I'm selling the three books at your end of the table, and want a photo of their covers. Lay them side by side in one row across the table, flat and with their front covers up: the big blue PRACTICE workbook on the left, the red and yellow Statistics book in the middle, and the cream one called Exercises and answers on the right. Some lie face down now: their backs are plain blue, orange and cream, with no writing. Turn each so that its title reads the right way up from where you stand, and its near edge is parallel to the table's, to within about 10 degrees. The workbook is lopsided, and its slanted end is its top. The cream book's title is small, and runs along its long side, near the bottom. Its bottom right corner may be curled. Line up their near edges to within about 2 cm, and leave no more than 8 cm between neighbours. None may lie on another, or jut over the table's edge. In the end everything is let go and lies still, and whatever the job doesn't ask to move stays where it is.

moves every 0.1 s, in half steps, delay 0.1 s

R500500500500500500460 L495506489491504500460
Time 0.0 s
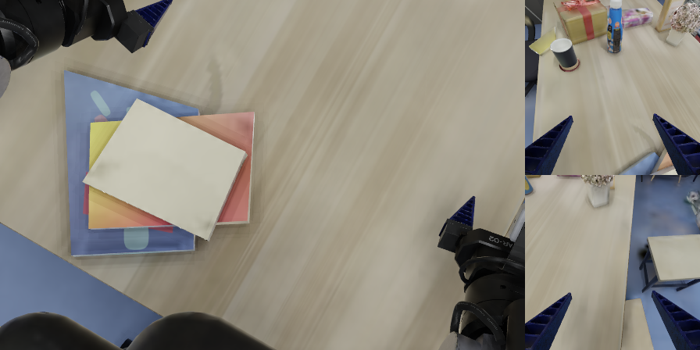C579 R579765288529561574594497465104e531727179 L463733357558558557572497431103e399719266

R500500500500500500460 L490514478483506501460
R500500500500500500460e531494486 L480520472473508504460
R500500500500500500460e542490481 L481524463469510503460
R498500501499498498460 L476526463467510504460
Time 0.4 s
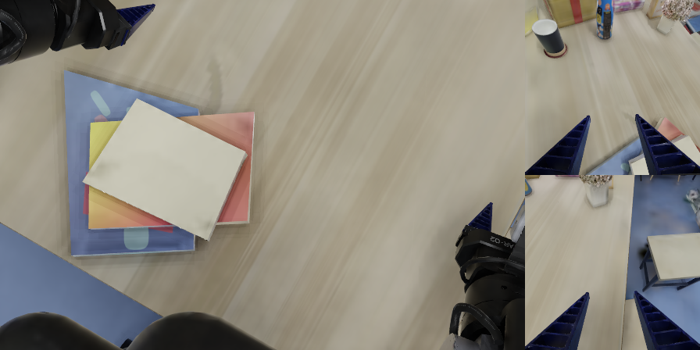C579 R579765288529561574594498465051e533726178 L461736351560566544568487428051e396717269

R498500501500500500460 L477530460466512502460
R500500500500500500473 L476532463466512502474
R502500499500500500490e539490484 L476534463467512504491
Re541488483 L478536462467512504500
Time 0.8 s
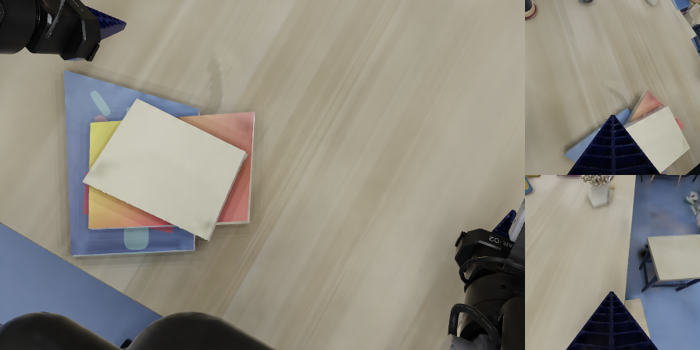C579 R579765288529561574594498465000e535726177 L457742342562576521562470427000e393712274

L479540459464512503500e475466527
L479542459464512503500e473462528
L475544461468510506500
L487528473479506503500
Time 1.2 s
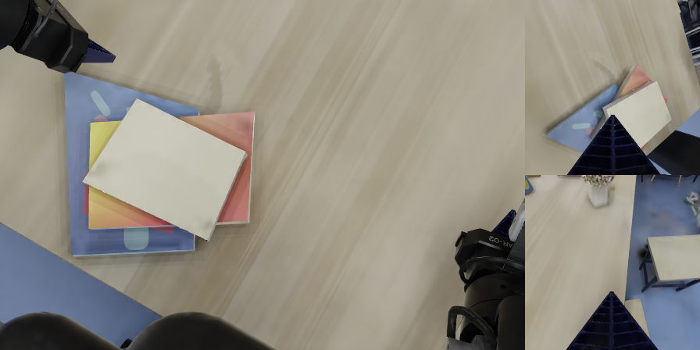C579 R579765288529561574594497466000e539725176 L452750334561579496556454431000e390706280

Re524492491 L491522480483506501500
Re525492493 L488522479483508501500e487472519
L488524479483506501500e482468519
L485522483486504504500
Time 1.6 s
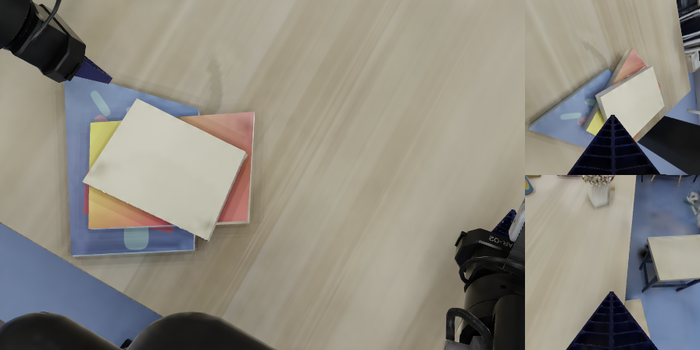C579 R579765288529561574594497466000e542724175 L450755329560578483553446435000e389704283

L494514487490502502500
L497508493494502501500
L496510491494504501500e492480512
L496510491492504502500e491476513
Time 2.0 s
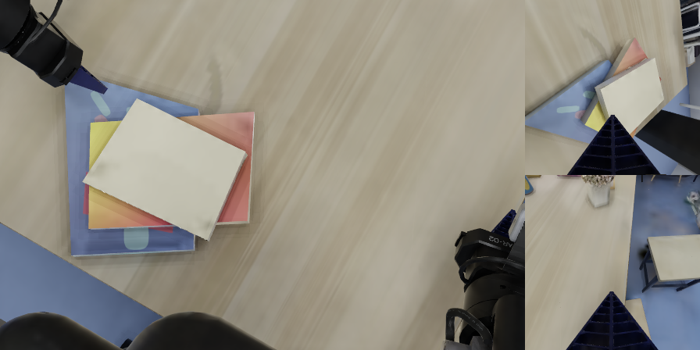C579 R579765288529561574594497465000e542724175 L449757327558578477553442438000e389701285

L492512493493502503500
L496510491494502501500
Re512496497 L496508491493504499500
Re512496497 L499506494
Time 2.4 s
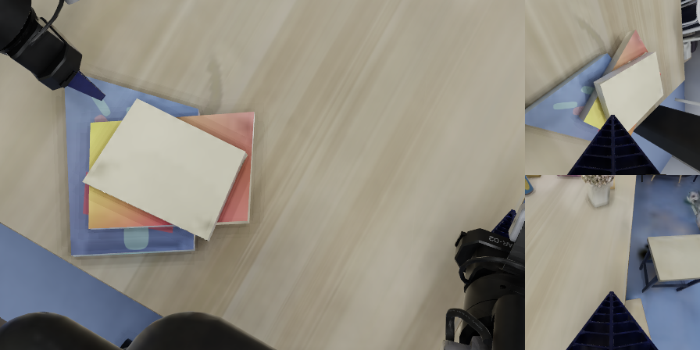C579 R579765288529561574594497465000e542723175 L448759325557577472552440440000e388699287

L501504497e494486505
Le491486504
L496502500
hold
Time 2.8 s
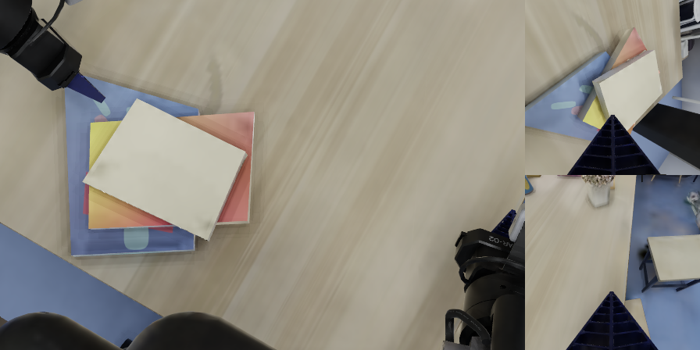C579 R579765288529561574594497466000e544723175 L448760325557576470551438440000e388697288

hold
hold
hold
R488496512502498504500e504500505
R451488542507492515500e516500521
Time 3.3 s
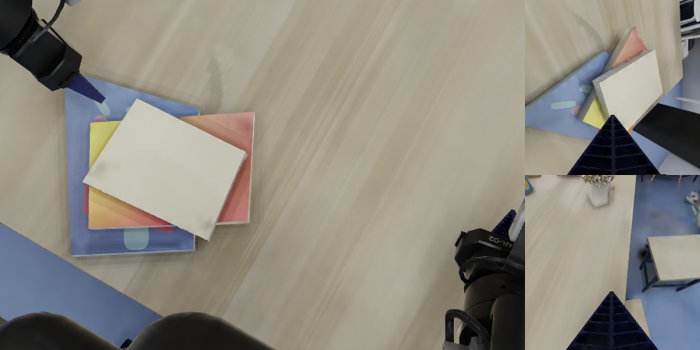C579 R579765289529560574594498466000e544723175 L448760324557576470551438440000e388697288

R401476576513484527500e532498540
R355466597514476540500e545496561
R319456601511470548500e553488577
R300454583503466549500e560480591
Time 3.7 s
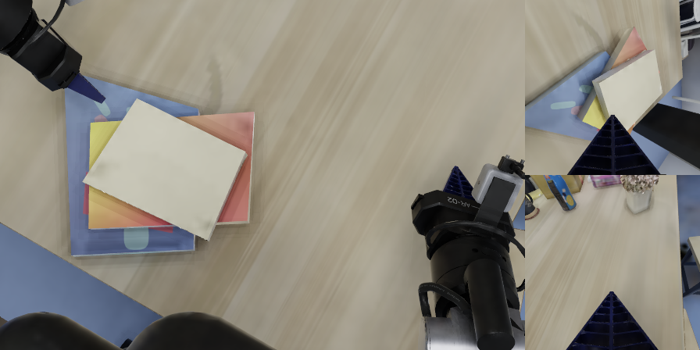C579 R556760305505558581595523478000e551722184 L448760324557576470551438440000e388697288

R295460552491464548500e562468597
R309472520479468545500e561456600
R334486488469472538500e558446597
R370502465462476528500e550438589
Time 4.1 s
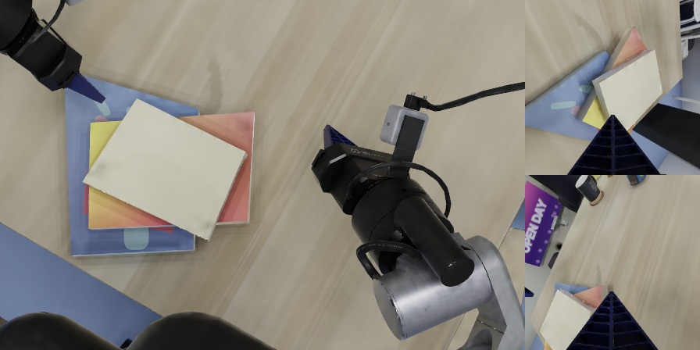C579 R515752313465560572583556494000e563715203 L448760324557576470551438440000e388697288

R408512454460484518500e543434579
R443516452461492511500e535436566
R469516457466496507500e526444552
R488514468472500502500e518456538
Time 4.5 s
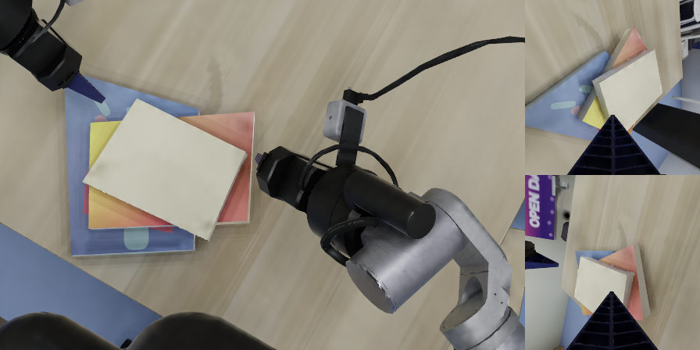C579 R496754304450571550575565484000e571703218 L448760324557576470551438440000e388697288

R498510481482502499500e510472522
R500504491493500499500e504488509
R503502497
hold
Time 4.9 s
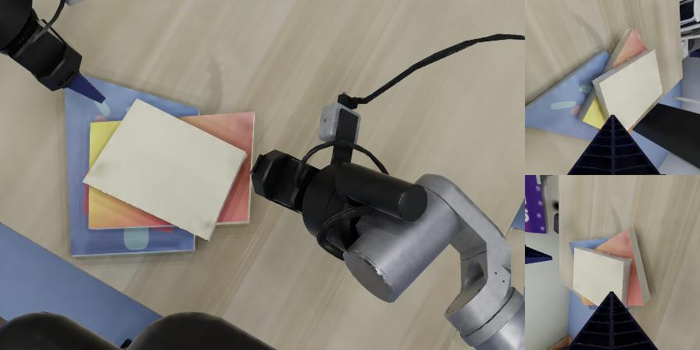C579 R496756301450575542574563477000e573697223 L448760324557576470551438440000e388697288

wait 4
R498516501 L502514499
R495532503 L504526500
R491550504503500501500 L508538498502500499500
R489558505 L511542499
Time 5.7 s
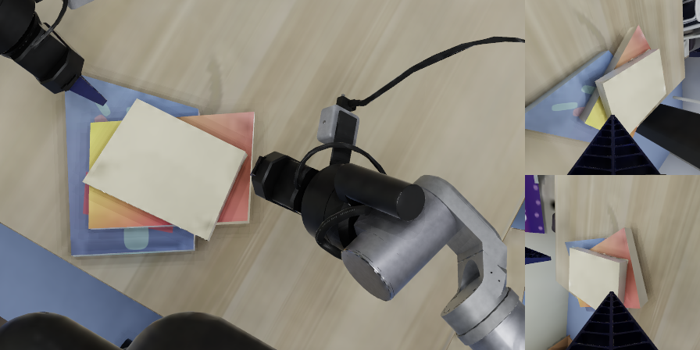C579 R495760301450575543574563477000e572699223 L448763325557577471551439440000e389699288

R493560503502502499500 L510546498
R494550505 L508542498
R494530501 L506524499
R495524503 L504520500
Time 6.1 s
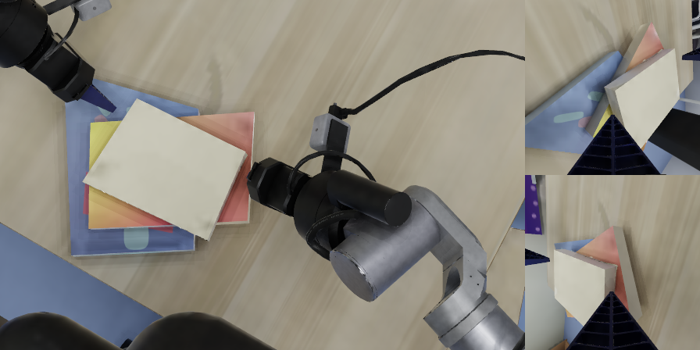C579 R494771302450575544574563477000e568704222 L449772324557577471551439440000e392702287

R495526503 L505524502
R496520500 L504518498
R493510503 L509508496
R484506509 L515508495
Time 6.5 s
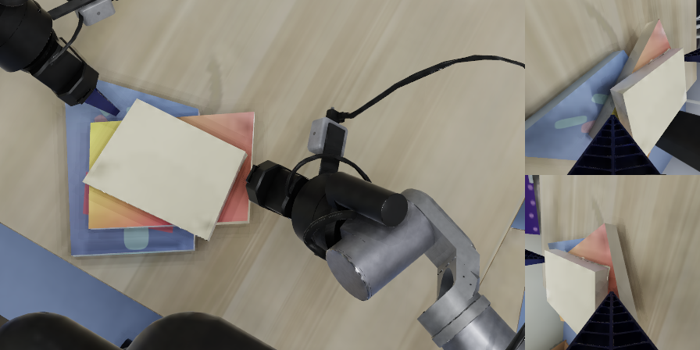C579 R494775302450575544574563477000e567705222 L450775324557577471551439440000e393703288

R482502508 L518504492
R483496506 L516500491
R487496506 L515498493
R488496503 L510500493
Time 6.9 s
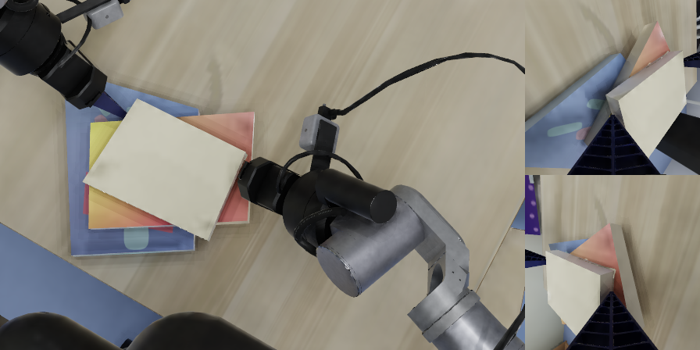C579 R491775303451575544574563477000e565706223 L452776323557577471551439439000e394704287

R484492503 L514498492
R480490505 L517496490
R478488504 L519496489
R478488504 L519496489
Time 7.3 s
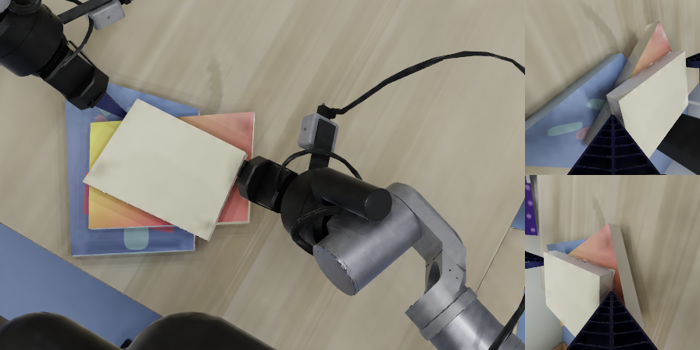C579 R492776303452576543575561476000e565706224 L452776323556578472553440439000e393704287

R478488504 L519496489
R478488504 L519496489
R478488504 L517496488
R478488504 L517496488
R478488504 L519496489
R478488504 L519496489
R478488504 L519496489
R478482504 L519488489
R478474504 L519482489
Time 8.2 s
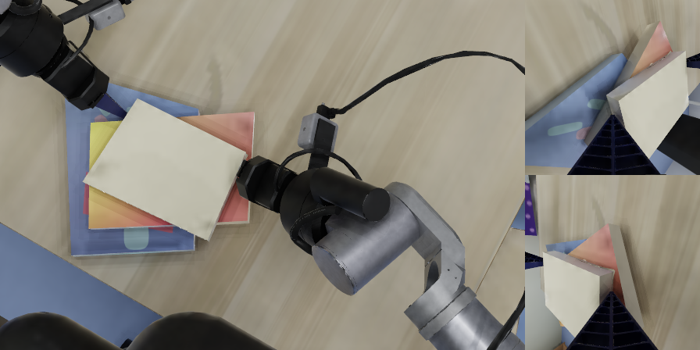C579 R492776303452577543576561476000e565706224 L453776323556578473553441439000e393704287

R478458504501498506500 L517466488
R477444508498498510500 L517454490497502497500
R480426514489498514500 L516440492491502500500
R484418514483498516500 L518430492487502500500
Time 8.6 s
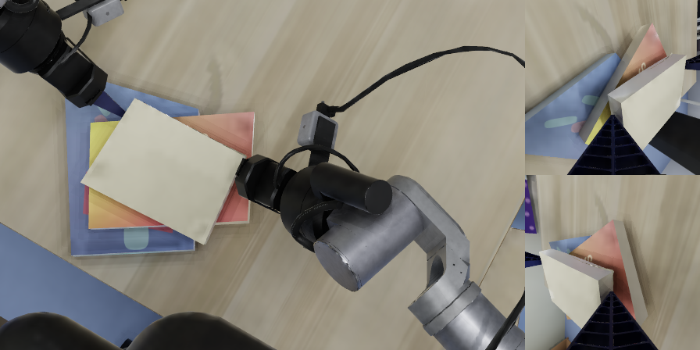C579 R491771302450578538574561472000e566703226 L452770323555579471554441441000e391702287

R487412519482500517500 L520422495487502500500
R488414517480502518500 L519422493485504500500
R486414517482500517500 L516422497486504502500
R484416514480500518500 L514424498486502502500e501452535
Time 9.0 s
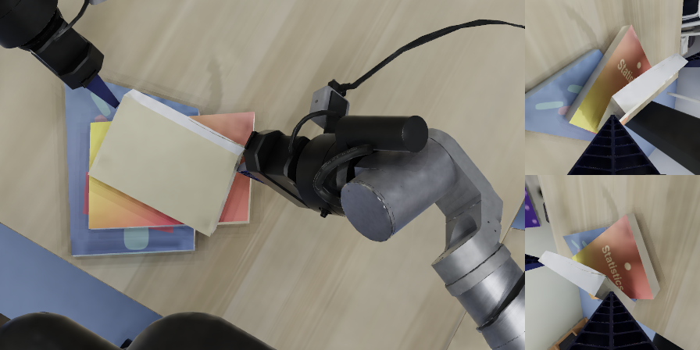C579 R491757302443579525568562461000e567696232 L453756322551578463556437446000e392696292

R484426514483500516500 L514436498487500501500e496450530
R484438514487500515500 L512450497490500502500
R483460512493500510500 L513472494495502498500
R483478512 L514486496
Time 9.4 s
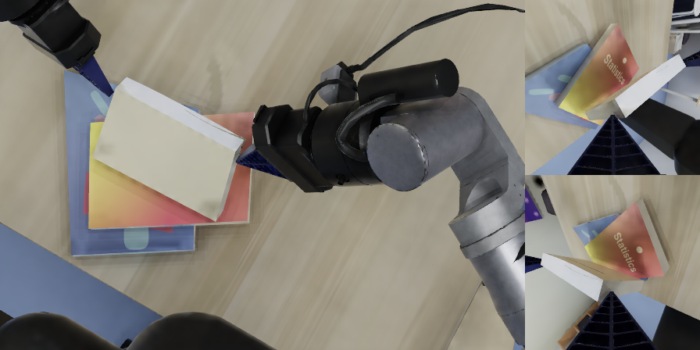C579 R491746302437577514564561452000e566691238 L453746323548577458559436451000e392689298

R482484508504500505500 L513492494
R483484506504500505500 L513492494
R483486506504500505500 L513492494
R484486508503500505500 L513492494
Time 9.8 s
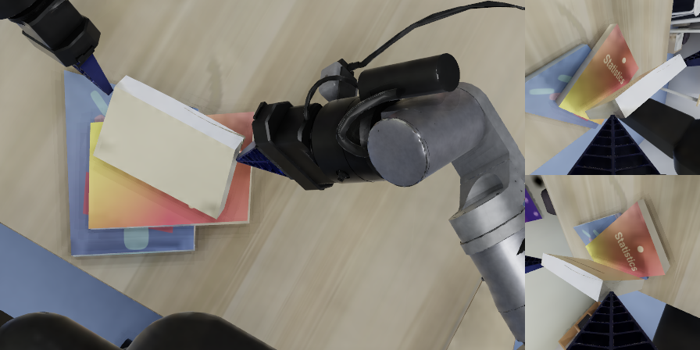C579 R491746303437577514564560452000e565691238 L453745323548577458559436451000e392688298

R484486509503500505500 L513492494
R484486508504500505500 L513492494
R484486508504500505500 L513492494
R484486508503500505500 L513492494
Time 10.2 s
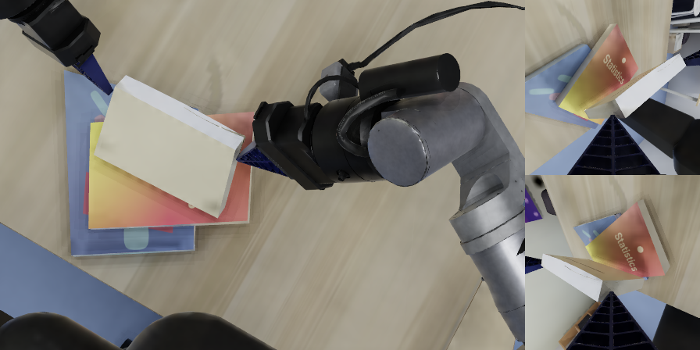C579 R491746303437577514564560452000e565691238 L453745323548577458559436451000e392688298

R484486508503500505500 L513492494
R484486508504500505500 L513494494
R484486508504500505500 L513494494
R499484503508500503500 L531492490502502495500
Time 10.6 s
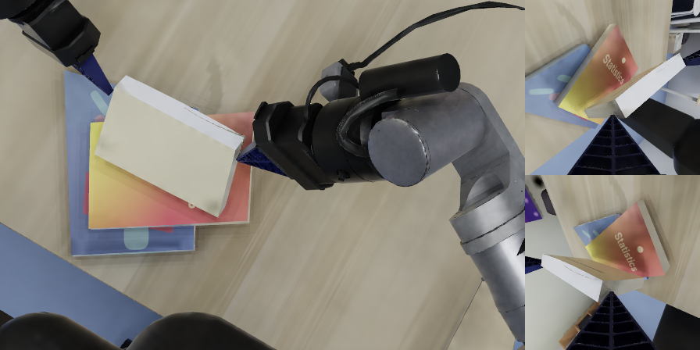C579 R491746303437577514564560452000e566691238 L453745323548577458559436451000e392688298

R515486500512500501500 L546492485507502490500
R536486497517500499500 L568494480512502488500
R545484493519500498500 L577494476514502487500e492502493
R551484492521500497500 L582492473516504486500e496504495
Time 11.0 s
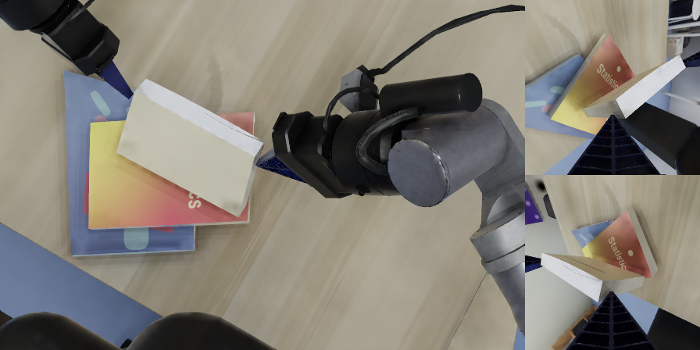C579 R499746301440578519566561456000e571691233 L461745321551578463557437447000e391690296

R550484490522500496500 L580492468515504489500
R529486496515500500500 L559494475509504491500
R529486496514500498500 L559492475508504490500
R541484494519500498500 L574492475512502488500
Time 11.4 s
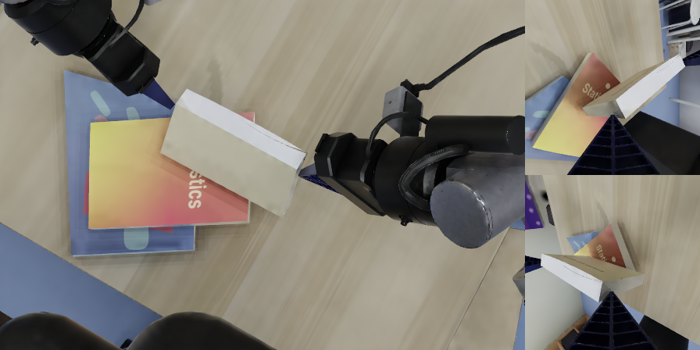C579 R511746298444578527569562462000e579690223 L473745318555578471553440440000e391691295

R533486496515500500500 L562492472508504490500
R531486495515500500500 L560492472510504489500
R543486493520498495500 L574492475514502487500
R533488496516500497500 L562490472508504490500
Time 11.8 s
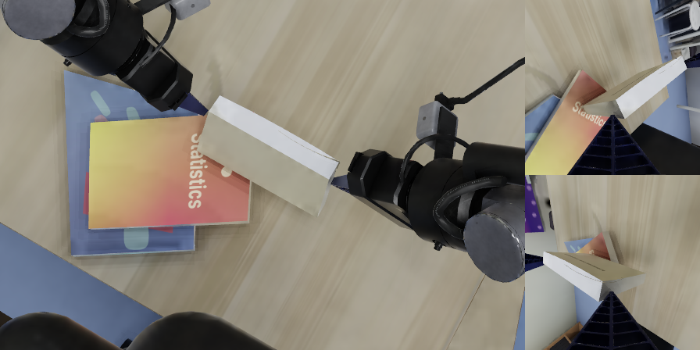C579 R522745295448578535572562468000e583688214 L484746316559578478550444434000e393694295

R531488495514500498500 L563490473510504489500
R543486493518500496500 L577490476514502487500
R535488495514500498500 L564488471508504490500
R531488495517500499500 L563486473510504489500
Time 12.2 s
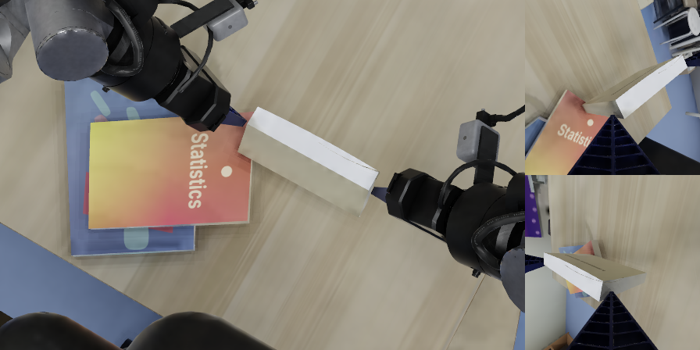C579 R533746292452577542575561474000e587686204 L495746313562577485547448429000e396698295

R542486492521500497500 L576488474514502487500
R534488493514500498500 L564488471509504487500e531530495
R532488494514500498500 L562488472510504489500e532530494
R543488493519498498500 L573488473514504487500
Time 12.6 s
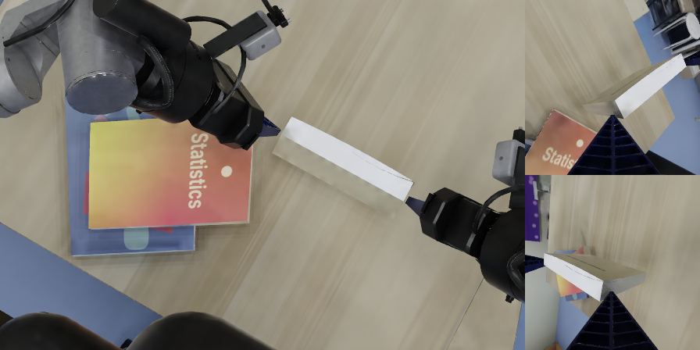C579 R543745290456575549578559480000e589684195 L505746310565575492545453424000e401702294

R535490495514500498500 L565484470508506488500
R536490497514502498500 L564484471508504488500
R545488493518500496500 L577486471514502487500
R534492493513500499500 L565486468510504489500
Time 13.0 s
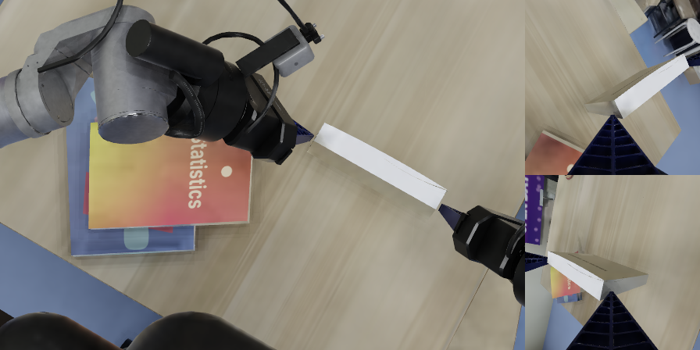C579 R553745287459572556581557486000e590681186 L516746308569573499543458420000e408706293

R535492495514500498500 L565484468509504487500
R548490494518500496500 L576482469513504485500
R540492495514502496500 L566482465508506488500
R538494496514502498500 L565484468509504487500
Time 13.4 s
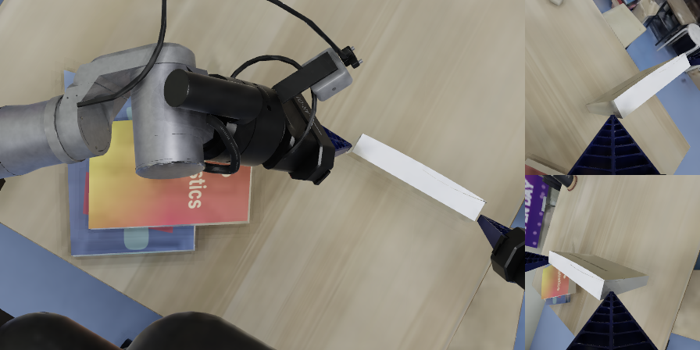C579 R564745284462568562583554491000e589680179 L527746305572569505540464416000e415711292

R545494493518500496500 L577488471513504485500
R535496495512502497500 L561486465506506489500
R517510499509500500500 L545502473503504492500e528520479
R512526501509498500500 L543520478505502491500e523524469
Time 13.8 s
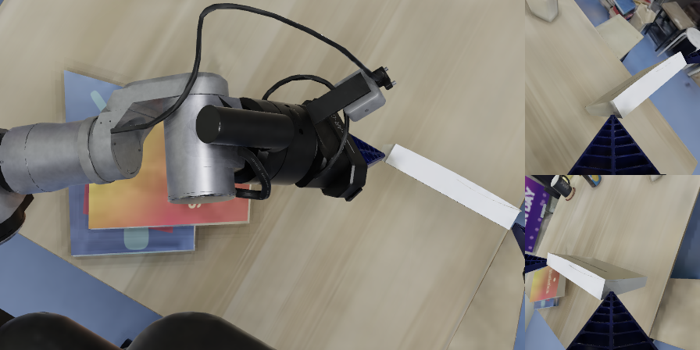C579 R574746282466565568586551495000e588680174 L536747303575565510538469413000e421714289

R503550501506500504500 L532542474500504491500
R491556504 L520550477499504494500
R481554502 L512546479
R479546498 L512536474496502495500
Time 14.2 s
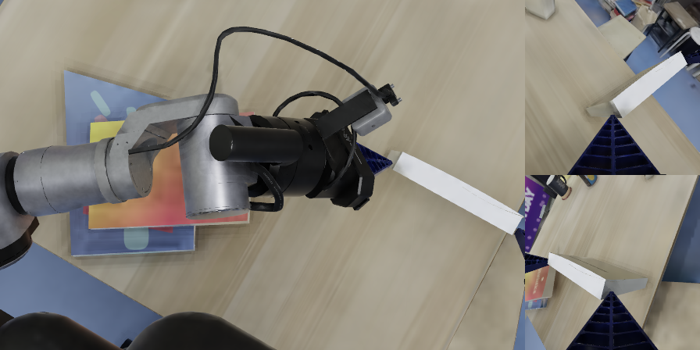C579 R577756281466563570586550496000e585687174 L539758302576564511537471412000e423718284

R471532485 L504522461497502495500
R462524469 L497514446497504495500
R455516459 L490508434496504495500
R451510456 L483510429
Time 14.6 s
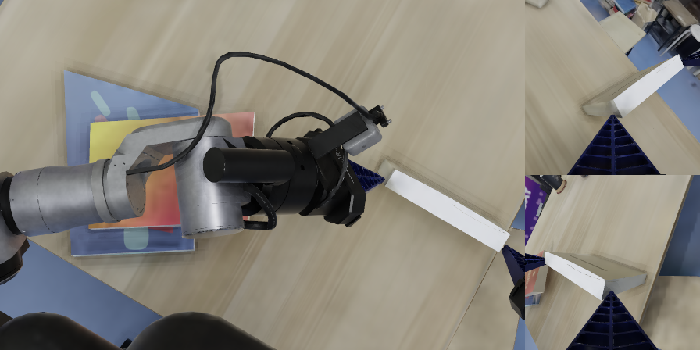C579 R575764276467563570586550495000e582690170 L537764297577563511537471412000e420720279

R449508451 L480508423e473520446
R451504452 L483502424496502495500e475518445
R453502451 L485498425496502495500
R452504449 L483498424496504495500
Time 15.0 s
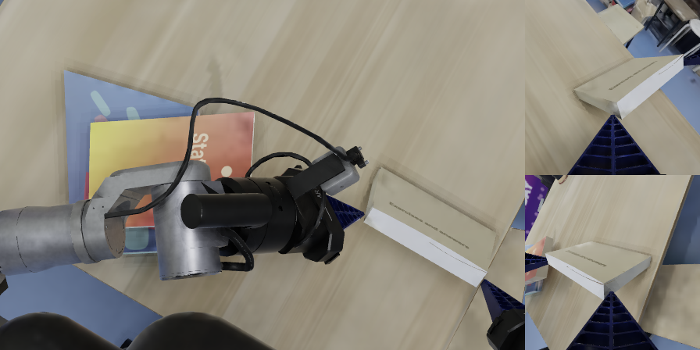C579 R568767265466563570586550496000e579689162 L531768286576564511537471412000e414723270

R452510447496500506500 L482504422492504497500
R451516446493500508500 L482510422488502499500
R462508469496498506500 L494502448492502497500
R466518474493498508500 L496510453488502499500
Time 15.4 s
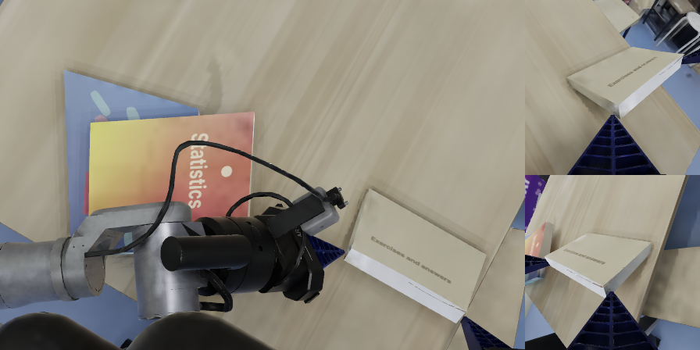C579 R562771254466565568585552493000e576686155 L525772275575566509538469413000e408724262

R461532467490498511500 L494524448483502501500
R462550469486496513500 L495540450479502503500
R468554484486498513500 L501546464482500504500e511506491
R477548497490498511500 L511538480486500502500e517506494
